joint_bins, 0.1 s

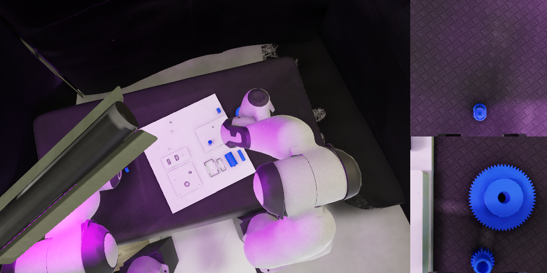R joints -8 16 -1 -146 2 160 26, 436 -323 64, -3 1 -100, 14 -99 -2, 30. L joints 2 17 -7 -144 5 160 29, 461 210 74, -1 -1 -100, 13 -99 0, 27. Camera 194 -61 1257, 20 -7 -98, -32 -95 0

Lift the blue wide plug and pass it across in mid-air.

131 133 130 141 126 111 133 103 128 128 128 128 128 128 128 92
